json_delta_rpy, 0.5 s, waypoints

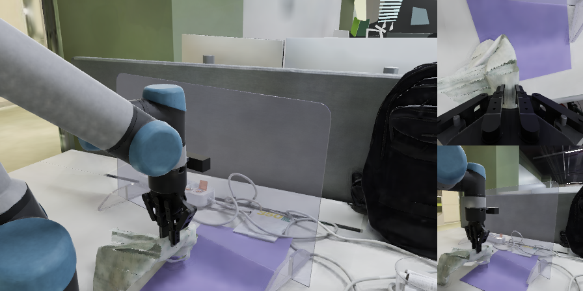R 305 -18 136, -1 0 -100, -20 -98 0, 16. Camera -283 -409 555, 86 41 -31, 43 -90 0

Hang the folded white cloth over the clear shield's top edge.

{"arm": {"position": {"x": 2.6, "y": -1.1, "z": 11.6}, "rotation": {"roll": -0.1, "pitch": -0.4, "yaw": 0.1}, "grip": 0.00}}
